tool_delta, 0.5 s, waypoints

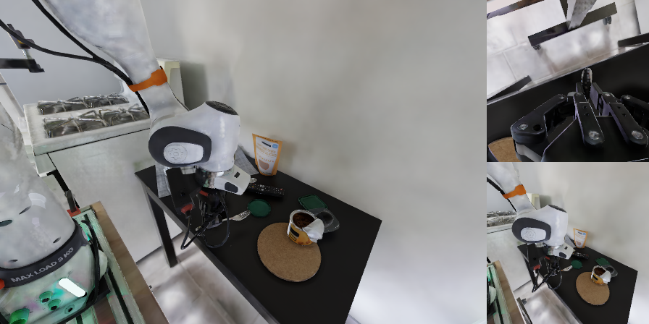R -91 443 362, -15 99 -3, -43 -4 90, 13. Camera 510, 2 53 85, 100 -3 0

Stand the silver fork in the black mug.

R517591334476563535487
